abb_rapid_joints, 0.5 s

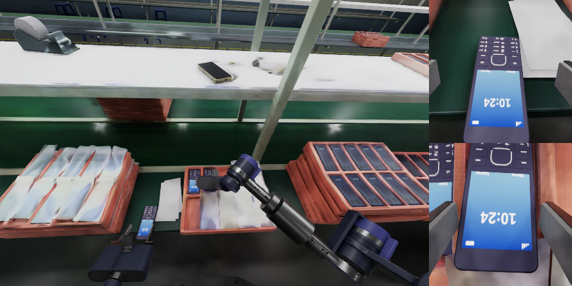R joints 138 -93 -123 -63 8 79 50, 563 -2 76, 47 13 -87, -1 -99 -15, 56. L joints 80 59 -9 -105 47 84 -105, 386 273 64, 87 -5 -50, -5 -100 1, 80. Camera 203 37 754, 67 -8 -74, -6 -100 5
T_ROB_R: MoveAbsJ [138.0,-93.5,-122.8,-63.2,8.3,79.5,50.2], vmax, fine, tool0;
T_ROB_R: g_MoveTo 56.3;
T_ROB_L: MoveAbsJ [80.3,59.4,-8.8,-105.0,46.6,83.5,-104.7], vmax, fine, tool0;
T_ROB_L: g_MoveTo 80.0;

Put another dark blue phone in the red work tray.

T_ROB_R: MoveAbsJ [138.3,-93.6,-122.9,-62.3,8.2,79.1,50.3], vmax, fine, tool0;
T_ROB_R: g_MoveTo 50.6;
T_ROB_L: g_MoveTo 80.2;
